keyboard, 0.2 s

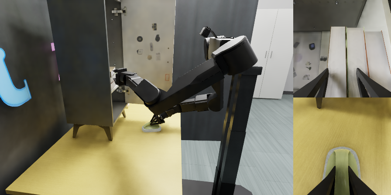R 35 645 1221, -81 58 -12, -15 0 99, 19. L -206 276 1186, -68 0 73, 0 100 1, 49. Camera 698, 0 34 94, 100 0 0

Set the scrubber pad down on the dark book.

R> x10 L> d2 s1
